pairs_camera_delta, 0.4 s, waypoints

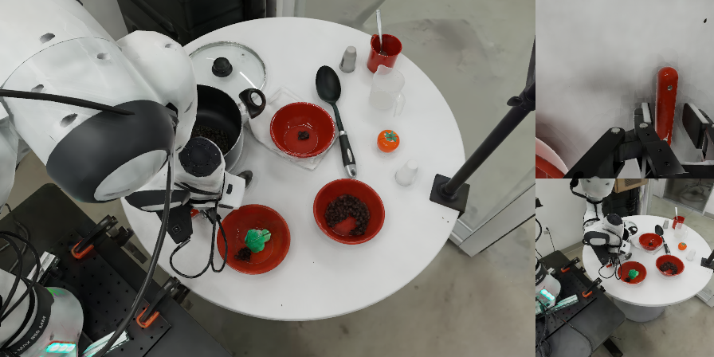R -160 67 1015, -14 31 94, -56 -81 18, 35. Camera 950, 0 -46 -89

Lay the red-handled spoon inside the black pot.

position x=+3 y=-2 z=+0 rotation rx=+0.7 ry=+1.7 rz=-1.8 grip=-1
